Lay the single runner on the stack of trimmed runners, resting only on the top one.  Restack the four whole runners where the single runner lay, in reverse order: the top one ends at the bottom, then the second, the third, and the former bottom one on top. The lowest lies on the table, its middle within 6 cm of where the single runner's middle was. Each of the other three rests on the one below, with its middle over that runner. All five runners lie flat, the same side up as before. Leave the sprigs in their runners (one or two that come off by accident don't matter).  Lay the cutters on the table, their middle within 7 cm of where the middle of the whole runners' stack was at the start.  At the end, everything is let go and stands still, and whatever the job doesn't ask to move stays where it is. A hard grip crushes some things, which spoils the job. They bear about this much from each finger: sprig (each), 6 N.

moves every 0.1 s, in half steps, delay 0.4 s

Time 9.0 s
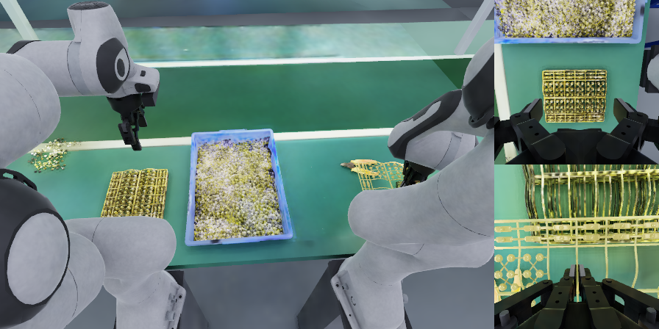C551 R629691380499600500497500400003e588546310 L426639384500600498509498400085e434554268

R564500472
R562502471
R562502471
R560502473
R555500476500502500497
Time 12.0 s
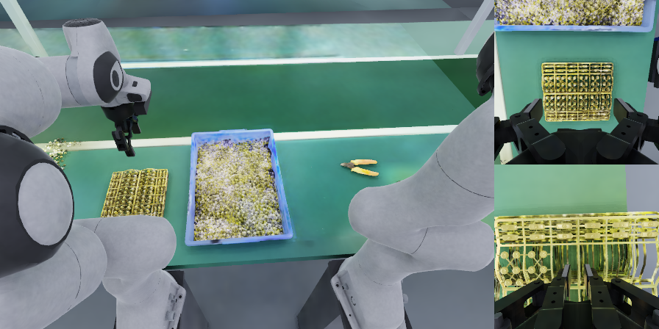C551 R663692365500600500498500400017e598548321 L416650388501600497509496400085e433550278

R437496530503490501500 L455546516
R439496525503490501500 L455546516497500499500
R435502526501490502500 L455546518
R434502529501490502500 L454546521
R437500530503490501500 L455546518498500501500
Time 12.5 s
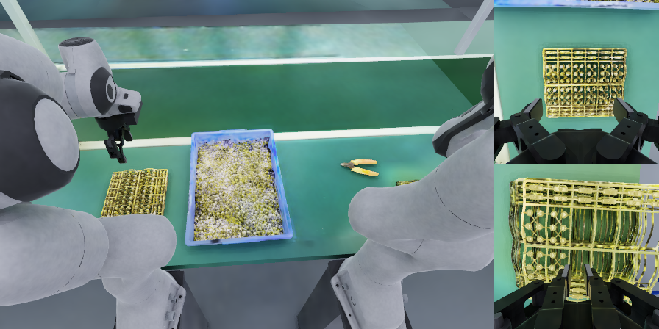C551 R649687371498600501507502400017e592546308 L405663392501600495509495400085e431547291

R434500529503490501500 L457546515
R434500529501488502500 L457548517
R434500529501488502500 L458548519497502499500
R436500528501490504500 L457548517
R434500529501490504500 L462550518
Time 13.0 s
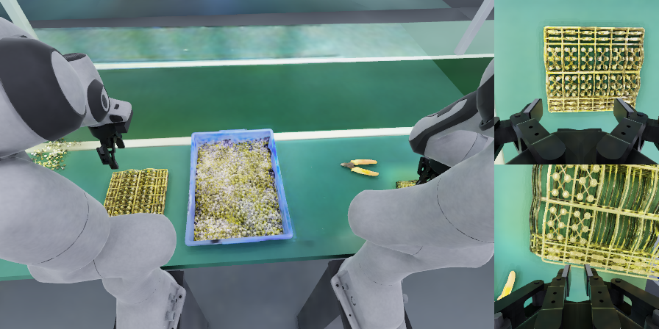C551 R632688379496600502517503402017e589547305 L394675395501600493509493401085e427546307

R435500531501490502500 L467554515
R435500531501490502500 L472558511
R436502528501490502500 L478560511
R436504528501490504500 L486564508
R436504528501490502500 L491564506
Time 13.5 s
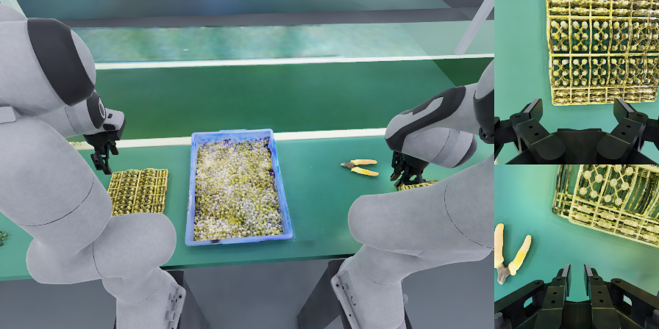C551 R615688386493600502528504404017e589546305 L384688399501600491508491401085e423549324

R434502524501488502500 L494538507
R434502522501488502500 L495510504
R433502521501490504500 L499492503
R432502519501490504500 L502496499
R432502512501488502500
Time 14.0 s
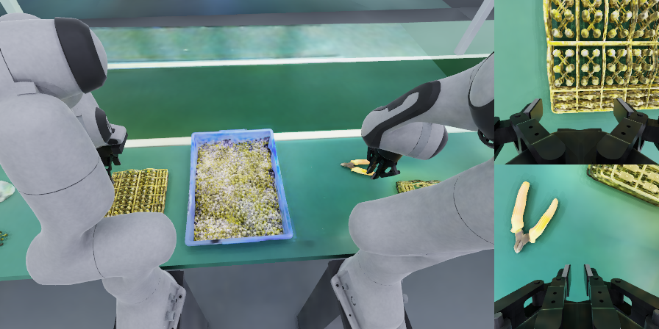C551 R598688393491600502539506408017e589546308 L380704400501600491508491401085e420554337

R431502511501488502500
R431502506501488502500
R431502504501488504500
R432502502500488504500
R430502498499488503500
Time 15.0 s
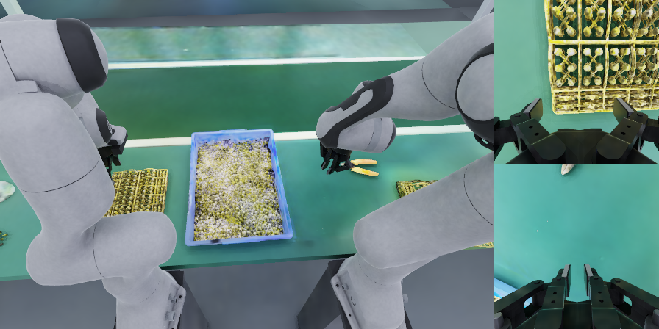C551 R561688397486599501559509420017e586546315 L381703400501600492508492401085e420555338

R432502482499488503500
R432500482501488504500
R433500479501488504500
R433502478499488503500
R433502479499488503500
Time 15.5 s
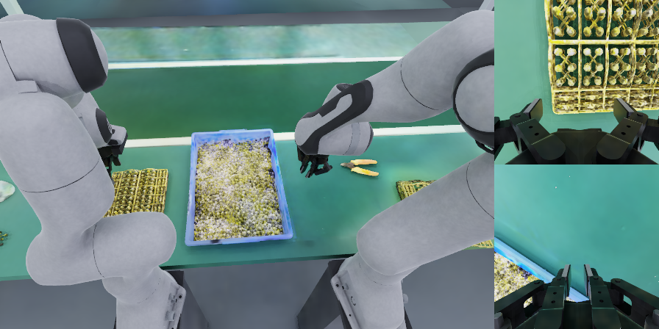C551 R543688393483599499568511427017e583546317 L381703400501600492508492401085e420555338

R432502482499488503500
R433500479499488503500
R433502479499488503500
R434500481499488503500
R434502481499488503500
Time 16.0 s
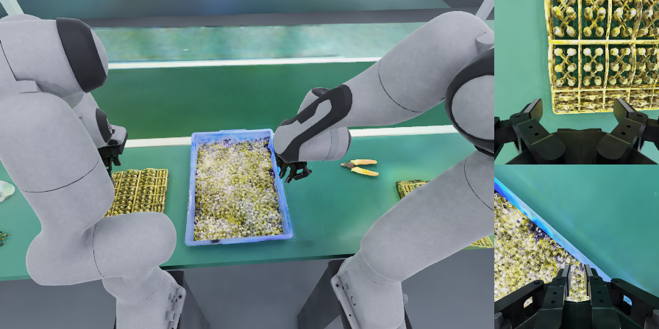C551 R525688387480598497576513436017e579546319 L381703400501600492508492401085e420555338

R432502482499488503500
R433502479499488503500
R432500480499488503500
R433500479499488503500
R433502479499488503500
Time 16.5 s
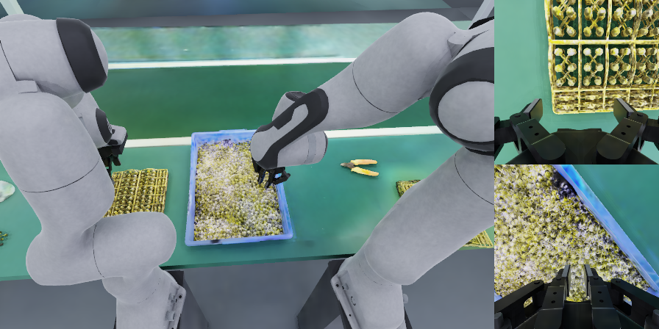C551 R508688381479597494582515445017e573547322 L381703400501600492508492401085e420555338

R433502479499488503500
R432500480499488503500
R432500480499488503500
R433502479499488503500
R433502479497488503500
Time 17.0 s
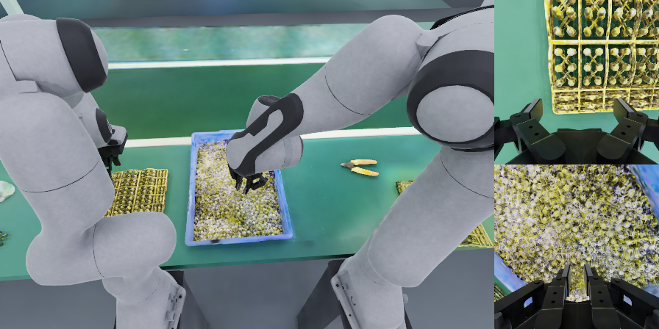C551 R490688376477597491588516455017e565548325 L381703400501600492508492401085e420555338

R433502479497488503500
R432500482498488501500
R432500482498488501500
R432500480498488501500
R433500479499488503500
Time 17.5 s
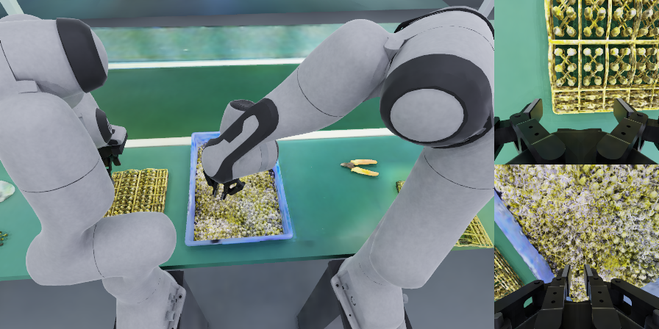C551 R473688370475596486592519465017e557551329 L381703400501600492508492401085e420555338

R434502481498488501500
R433502479498488501500
R432502482498488501500
R432502482498488501500
R434500481498488501500
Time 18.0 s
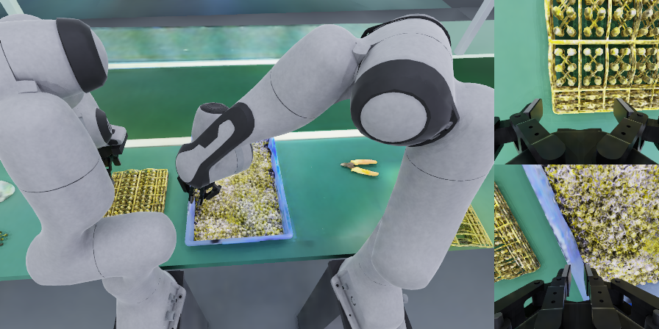C551 R455688364475595483595520476017e549555333 L381703400501600492508492401085e420555338

R432500482498488501500
R434500481498488501500
R432500480496488501500
R432502482496488501500
R435502483498488501500
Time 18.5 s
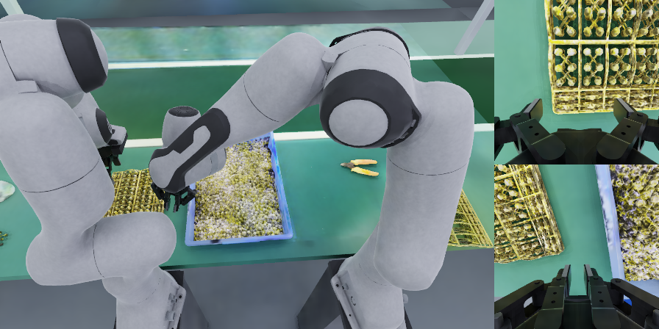C551 R437688358476595478597522487017e540561336 L381703400501600492508492401085e420555338

R440504485500490500500
R459502490500494500500
R477514496
R487524499500496500500
R485528495
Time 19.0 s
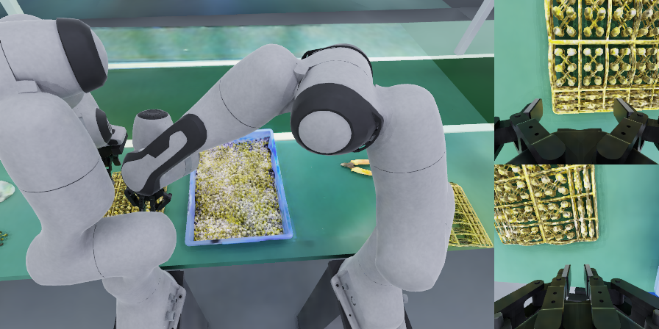C551 R420689353477594474597523497017e531569339 L381703400501600492508492401085e420555338

R484522498
R489514500500498500500
R492510501
R491512499
R493512499
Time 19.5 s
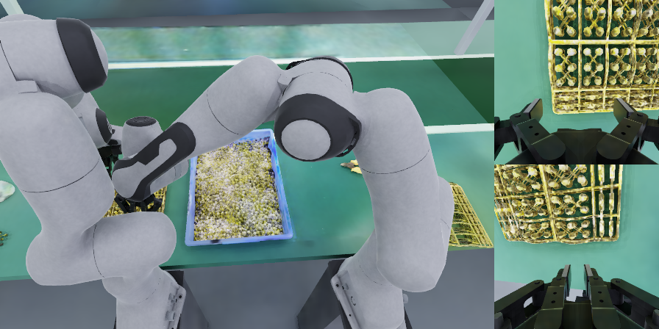C551 R416694351477593472597524500017e526574340 L381703400501600492508492401085e420555338

R491512499500498500500
R494510500
R497504503
hold
hold
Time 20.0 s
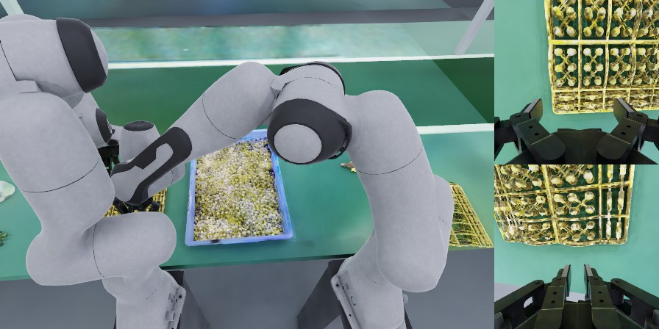C551 R414697350477593472597524501017e524577341 L381703400501600492508492401085e420555338

hold
hold
hold
hold
hold
hold
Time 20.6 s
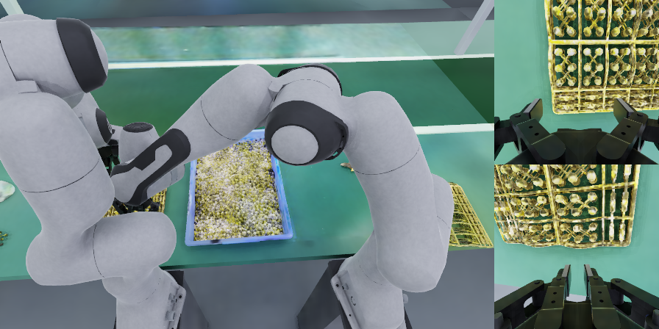C551 R413698351477593472597524501017e523578341 L381703400501600492508492401085e419555338

R499516503500500500483 L497518497498500501500
R497530503500498500483 L494538496
R496536506500498500487 L494542496
R494526507 L496530500
R493508509 L501508497
R493502509 L501502493
R493502509 L503502490
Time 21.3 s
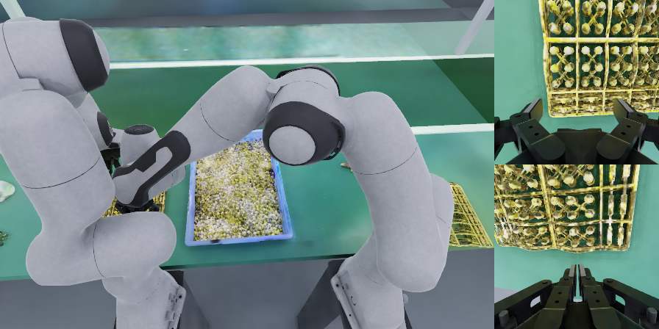C551 R413702351478593471597523502001e523579342 L380708399501600491508491401085e419556340

R495504509 L503500492
R496502510 L501500493
R494502513 L503500490
R494502513 L503502490
R494502511 L503502490
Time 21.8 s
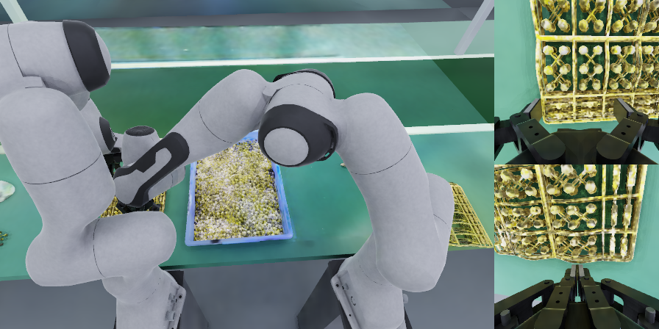C551 R412703353478593471597523502001e521581344 L380709398501600491508491401085e418557342

R493494509 L504494490
R493486509 L504488490
R495468509 L504470488
R497454508 L506460487
R499444509 L506450487
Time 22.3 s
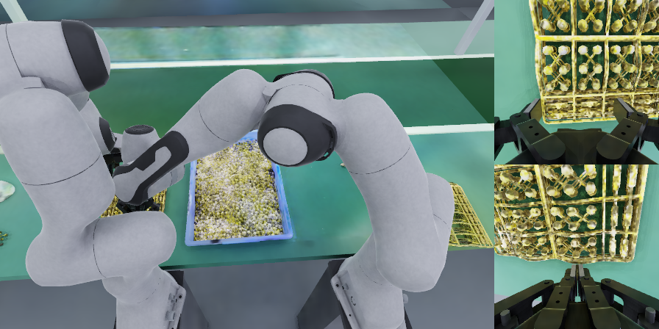C551 R412703353479593471597523502001e522581344 L380709398501600492508492401085e419556340

R499444509 L507450486
R499468509 L506472487
R499490507 L507496486
R499506507 L506510487
R495502509 L504508490
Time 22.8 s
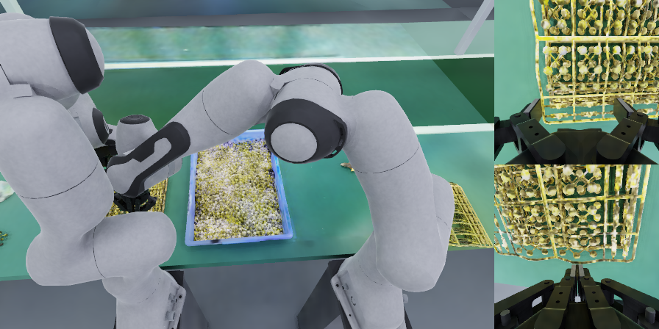C551 R412692354478593471597523502001e524577342 L380697398501600493508492401085e420553334

R493498509 L504504490
R496498510 L504504490
R496498510 L504504490
R496498510 L504504490
R495498509 L506506489
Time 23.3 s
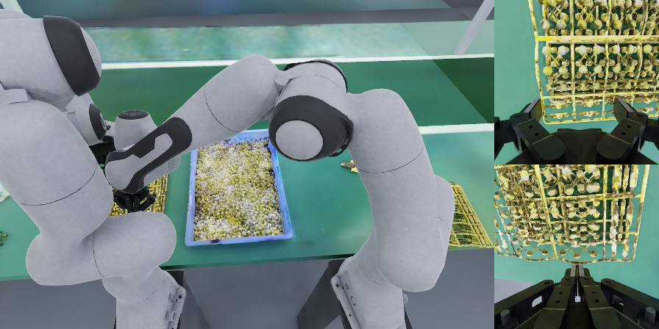C551 R412691353479593471597523502001e527574342 L380696398501600492508492401085e421551330

R495498509 L506506489
R495498509 L506506489
R496498510 L504504490
R496498510 L504504490
R521488515 L532494494
R547478520 L558484498
R565474523 L577480499
R564478519 L573486499
R567496501 L560492510
R567498501 L565498512
R569498506 L567500512
R569498506 L567500510
R568500507 L565500511
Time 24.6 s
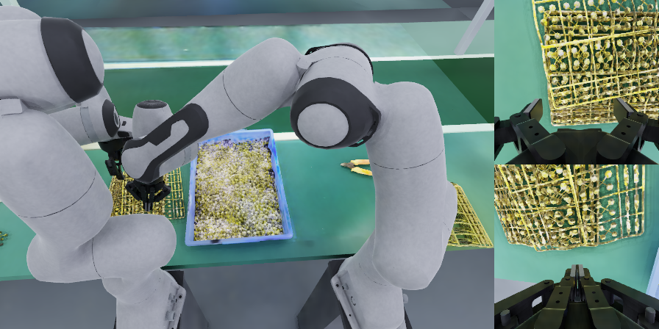C551 R427686358478593472597523502001e535567341 L396692399501600491508491401085e425549325

R567502505 L567500512
R568500507 L567500512
R569498506 L567500512
R569498506 L567500512
R567500505 L566500514
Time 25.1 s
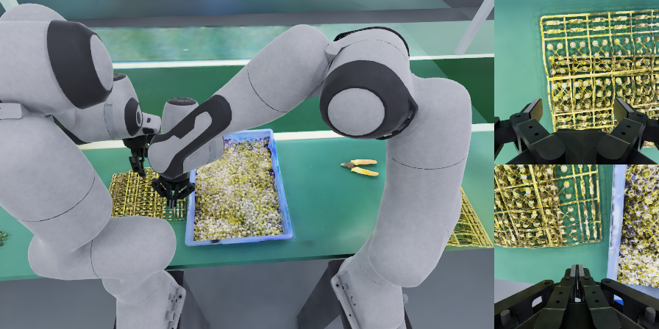C551 R444686361478593472597523502001e545559339 L414692402501600491508491401085e429549325

R567500505 L568502514
R567500505 L566502514
R568498507 L568502514
R568500507 L566502514
R568500507 L566504514
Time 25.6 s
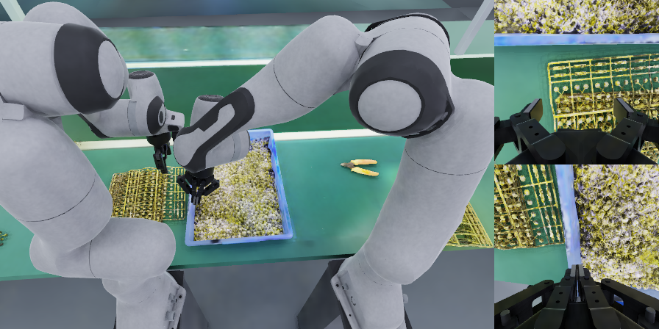C551 R462687364478593472597523502001e553554335 L432692405501600491508491401085e432549326

R569498506 L566504514
R569498505 L568502514
R568498507 L568502514
R568500507500502500499 L568502514
R568498507 L566502514
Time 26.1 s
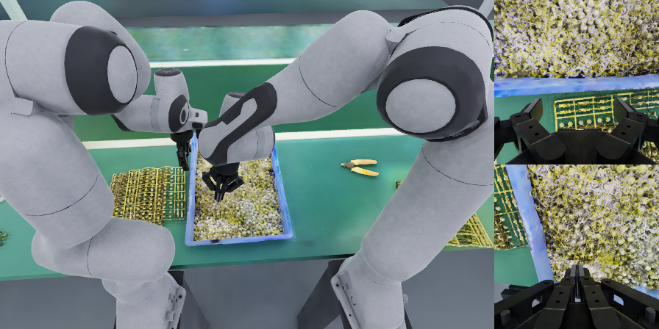C551 R480687367478593472597523502001e561550330 L449692408501600491508491401085e436550328

R567498505 L566502514
R566498508 L566502514
R566500508 L568504514
R568500507 L568502514
R568498507 L566502514
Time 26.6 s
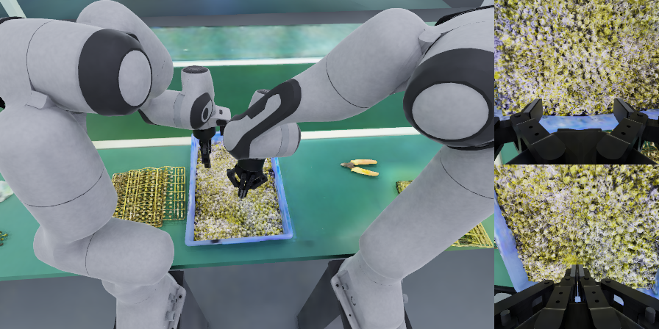C551 R497686370478594473597523501001e568548324 L467692412501600491508491401085e440552332

R568498507 L564502515
R568498507 L566504514
R568500507 L566504514
R568498509 L566504514
R568498507 L564502515
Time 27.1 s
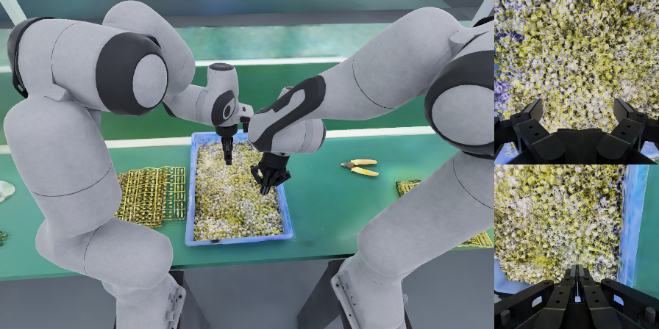C551 R515686374478594472597523501001e574546319 L485691415501600491508491401085e445555337

R568498507 L566504514
R568500507 L566504514
R568500507 L566504514
R566498508 L566502514
R566498508 L567502516
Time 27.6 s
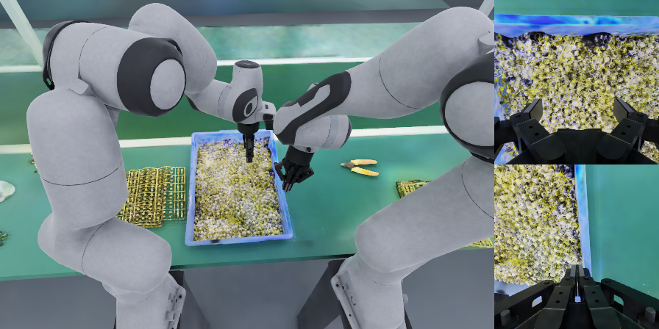C551 R532686377478594472597523501001e579546315 L502691418501600491508491401085e451559342

R566498508 L567504516
R568502507 L565506517
R566502508 L564506515
R563514507 L564518513
R559524507 L562528514
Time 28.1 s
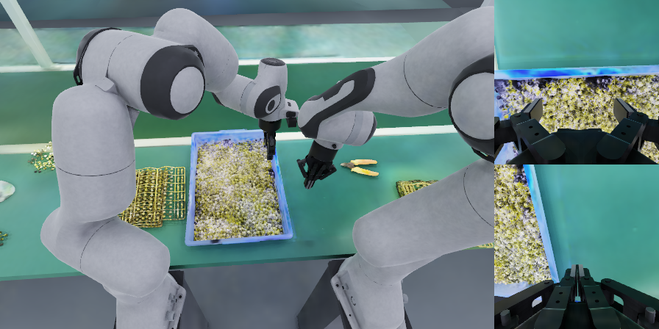C551 R550687380478594472597523501001e582546314 L520691421501600491508491401085e458565348

R548544507 L550548512
R538556508 L538556513
R519566505 L521566509
R508568503 L512570508
R498554501 L504558505
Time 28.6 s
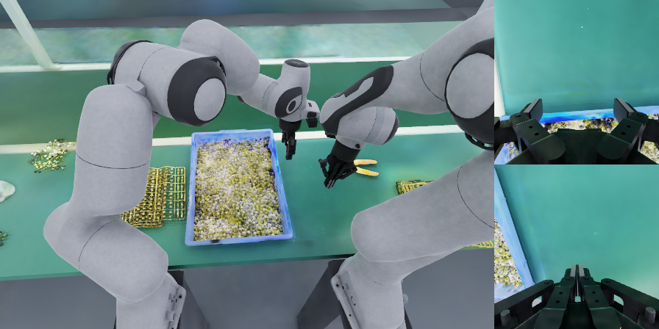C551 R566691382478594472597523501001e583546319 L536697423501600490508490401085e465573353

R496540501 L501542504
R496524501 L500524504
R497520499 L499520503
R497510499 L501514502
R496504500 L501508502
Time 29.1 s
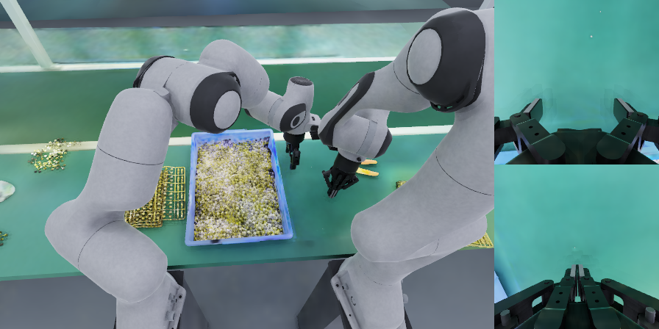C551 R570706383478593472597523502001e580549336 L539711424501600490508490401085e470582359

R499500496 L499502509
R501500487 L494502513
R504500483 L492504516
R506498483 L493506516
R504488488 L495496515
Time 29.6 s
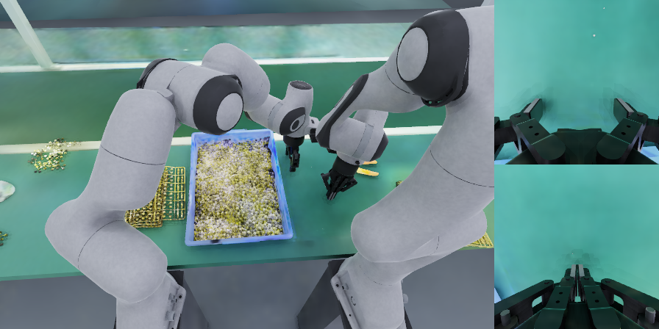C551 R570708383478593472597523502001e579550339 L539713425501600490508490401085e471584360

R502480488 L498486512
R501458491 L499462507
R501442491 L497446503
R500460494 L498464501
R500488494 L499494496
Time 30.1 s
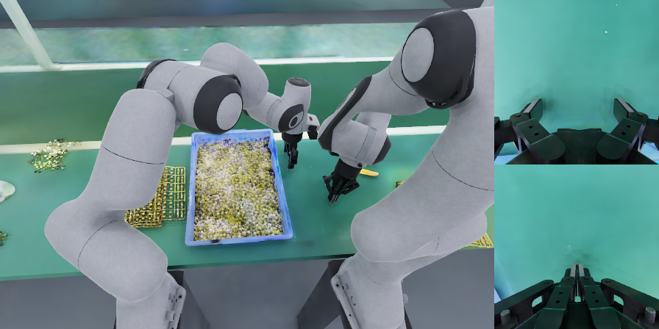C551 R571707380478594472597523502001e581549335 L538712428501600491508491401085e470583360

R500510494 L499514496
R498504501 L500508500
R496498501
R496498500
R497500497
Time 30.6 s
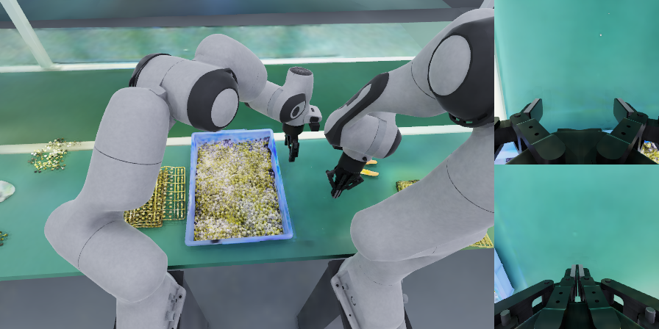C551 R571700378478594472597523501001e583546325 L537705428501600491508491401085e469580358

hold
hold
hold
hold
R496472500 L496472500
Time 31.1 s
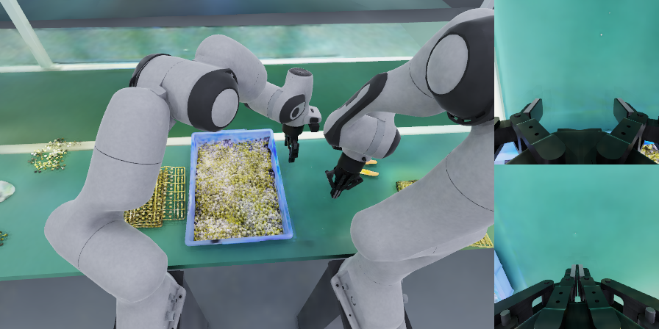C551 R571700378478593472597523501001e583546324 L537705428501600491508491401085e469580358

R490444497 L491444499
R472436494 L467434494
R459452489 L450450488
R443482486 L436482485
R437492489498500501499 L435492483
R435498488 L434496481
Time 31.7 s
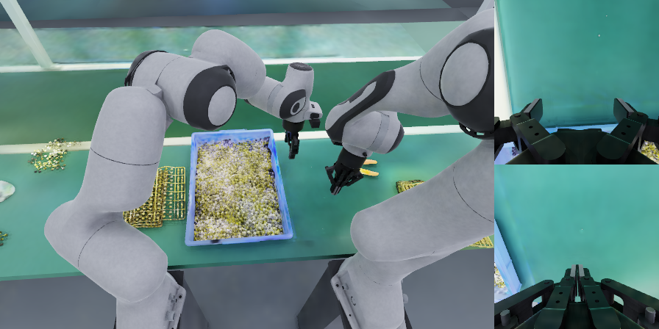C551 R568690378477593473597524501001e584546317 L535696429500600491508491401085e466576356

R435500489 L433496484501500502500
R433502490500500500499 L432498486
R433504490 L432498486
R435504489501500502499 L431498485500498500500
R433502490 L431496485
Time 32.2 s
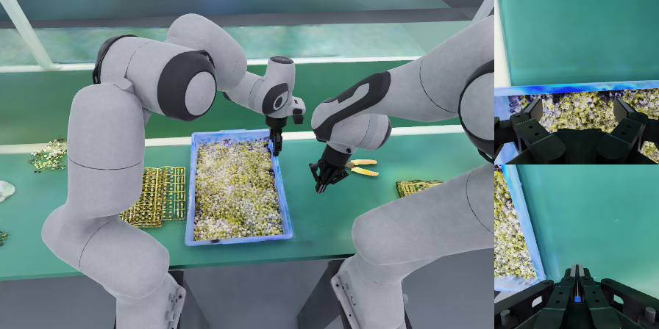C551 R552687375477593471597525502001e584546310 L518693425500600491508491401085e459567350

R433502490 L433496484
R434502492500498500499 L433498484501498502500
R434504492 L433498484
R435504489 L434498486
R433504490 L432498486
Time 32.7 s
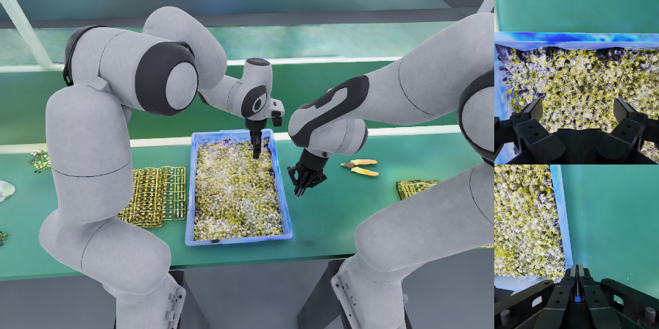C551 R535687372476593472597526503001e582546312 L501693422499600491509491401085e452561346

R433502490498500501499 L431498485
R434502492 L433498484500498500500
R433504490 L433496484
R433504490501500502499 L434498486499500503500
R433502488 L434498486
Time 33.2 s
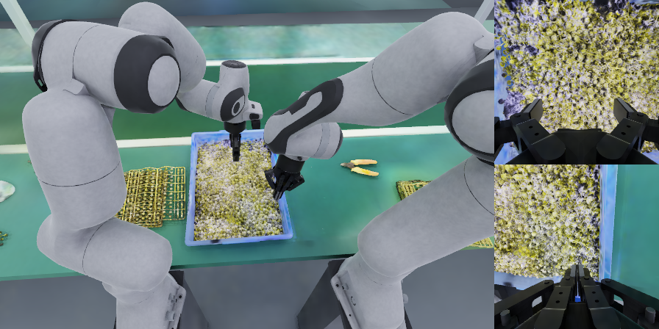C551 R517687369476593471596527504001e577546316 L483693419498600491510491401085e446557341

R434502492 L434498486
R433504490500498500499 L429496485501498502500
R432504491 L429498485
R433504490 L434498486
R433502490 L434498486
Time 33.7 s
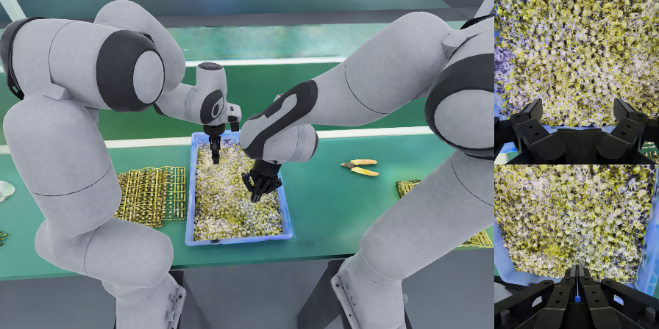C551 R501687366474592471596528504001e571547321 L466693415497599490511490401085e441554336

R433504488500500500499 L431498485
R433504490 L431498485501498502500
R434504492500498500499 L431498485
R434504492 L434498486
R433504490498500501499 L432498486
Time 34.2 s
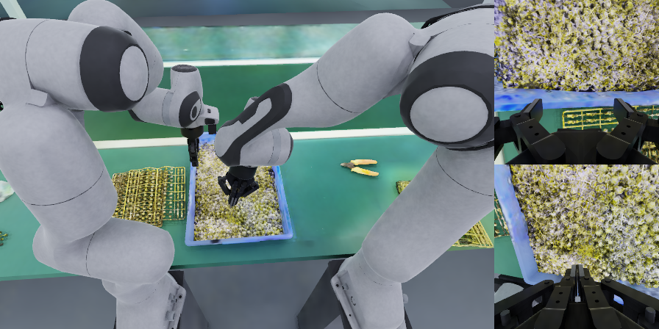C551 R483687363474592471596529505001e563549327 L448692412496599490512491401085e437551332

R433504488 L431498485501500502500
R433504490501500502499 L433498484
R433504490 L433496484501498502500
R433504490 L434498486
R432504491500498500499 L432498486
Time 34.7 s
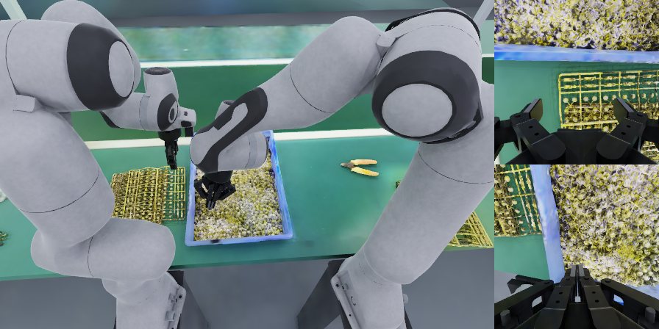C551 R466688360473591469595530506001e556552332 L430692409496599490514491401085e433550329

R432502491 L434498486499500503500
R433504490 L434498486
R435504489 L434498486
R460504497 L459498490
R467512498500498500499 L467506492
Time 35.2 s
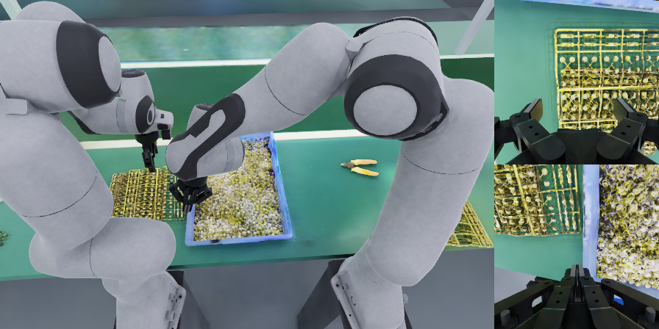C551 R449688357472591470595531507001e548557336 L413692405495599490515491402085e429550327

R469516497 L472512494
R458518493 L459516490501498502500
R475512497 L473508496
R492514501 L493512499
R498520501 L500518500
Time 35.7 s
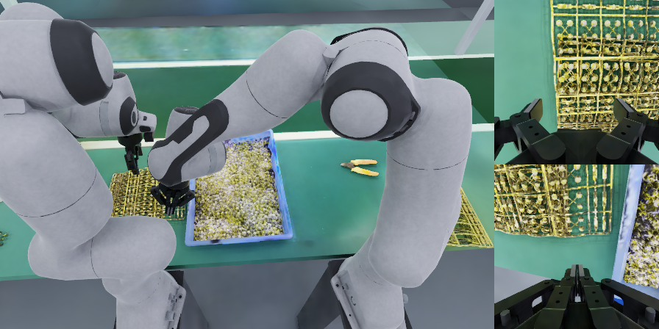C551 R438689355472591469595531508001e542561339 L402693403494599490515491402085e427550327

R495526498 L495524498
R492522501 L493518499
R492514501 L496514500
R494514500 L496514500
R496518500 L496516500
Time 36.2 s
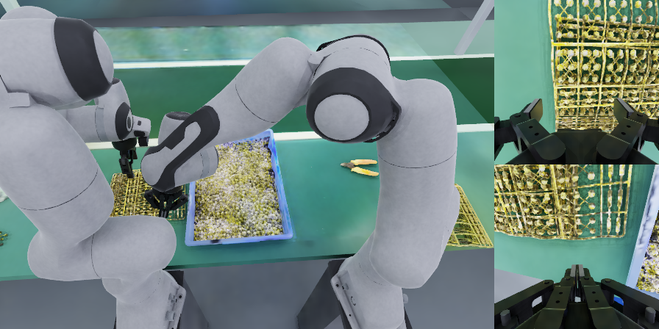C551 R434693354473591469595531508001e538565341 L398697402493599490516491402085e425551330

R496518500 L496512500
R496510500 L497506499
R496504500
R498500501
hold
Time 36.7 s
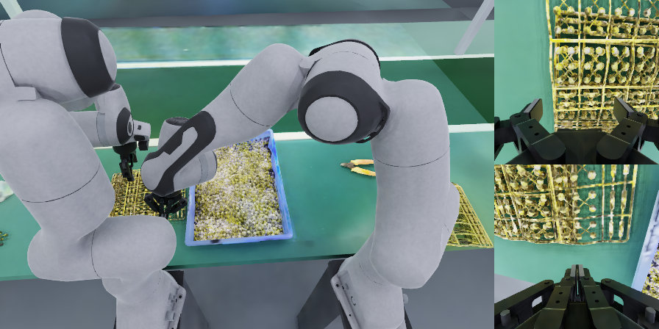C551 R433697354473591469595531508001e535567342 L396700402493599490516491402085e425552334

hold
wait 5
R496522501499500503499 L499520498
R495542504 L496540495499500498500
R494546507 L496544495
R494528507 L499528498
